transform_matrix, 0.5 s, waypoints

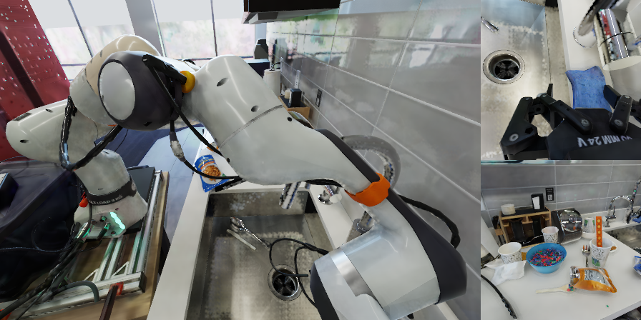R 605 -376 173, 43 50 -75, 90 -31 31, 88. Camera 301 -528 715, 15 82 -55, 98 -21 -4
matrix: 0.082 0.899 0.431 0.605 0.809 -0.313 0.498 -0.376 0.583 0.308 -0.752 0.173; gripper: 0.088

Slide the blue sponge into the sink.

matrix: 0.061 0.916 0.396 0.595 0.868 -0.244 0.431 -0.419 0.492 0.317 -0.811 0.203
